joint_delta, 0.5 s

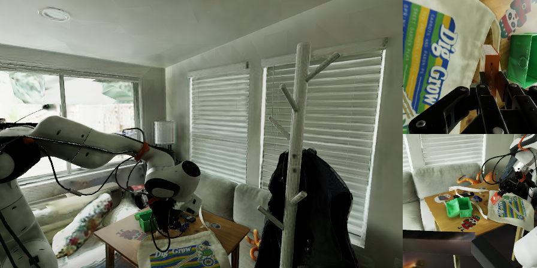R joints 3 -15 -25 -135 28 112 -23, 440 -53 124, 8 54 -84, 14 82 55, 18. Camera -34 -735 609, 70 71 -13, 71 -70 0

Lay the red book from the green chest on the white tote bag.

R444683375621643326281482
